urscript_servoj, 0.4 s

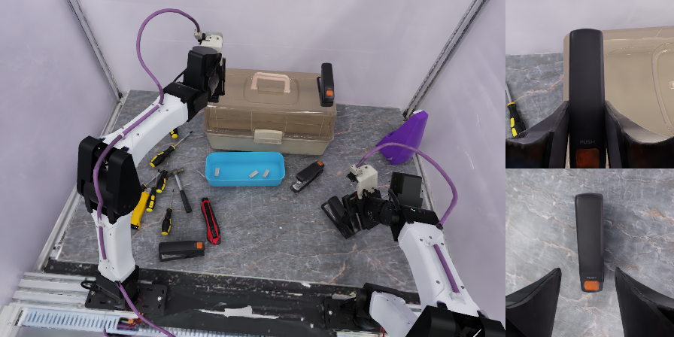R joints -8 60 36 -33 -27 -33, 245 -276 103, 55 38 -74, 56 -83 -2, 54. L joints -22 115 105 -12 -19 -6, 566 137 264, 93 -2 -36, -3 -100 -3, 29. Camera -127 -19 854, 55 3 -83, 7 -100 1
servoj([-0.1470, 1.0387, 0.6227, -0.5719, -0.4697, -0.5784]) # right
rq_move(101) # right
servoj([-0.3800, 2.0023, 1.8271, -0.2114, -0.3373, -0.1034]) # left
rq_move(172) # left

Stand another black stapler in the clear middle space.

servoj([-0.1491, 1.0382, 0.5977, -0.5136, -0.4977, -0.5814]) # right
servoj([-0.3769, 2.0133, 1.8026, -0.1311, -0.3150, -0.0995]) # left
rq_move(255) # left
